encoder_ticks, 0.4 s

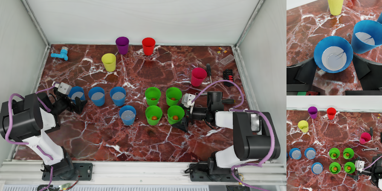R joints 1 84 23 8 -65 -51, 246 -161 54, 24 90 -35, -97 26 0, 90. L joints 22 98 18 57 49 19, 345 315 52, 84 -48 -26, -50 -87 0, 90. Camera -170 -6 923, 52 0 -86, 1 -100 1
2057,3009,2308,2139,1312,1469,90,2295,3169,2256,2693,2608,2260,90

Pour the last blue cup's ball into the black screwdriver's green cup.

2013,2937,2263,2135,1311,1467,90,2322,3118,2213,2689,2606,2262,90
